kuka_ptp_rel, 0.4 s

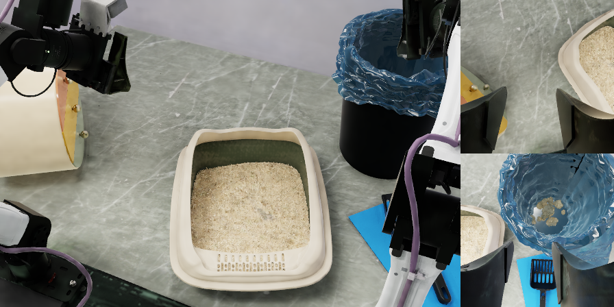R joints 0 101 122 -59 -27 -20, 439 -236 356, 69 46 -56, 55 -84 -1, 50. L joints -9 57 67 -47 5 4, 274 248 276, 78 -21 -59, -25 -97 1, 60. Camera -368 -250 903, 63 27 -73, 38 -92 -2

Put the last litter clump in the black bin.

END
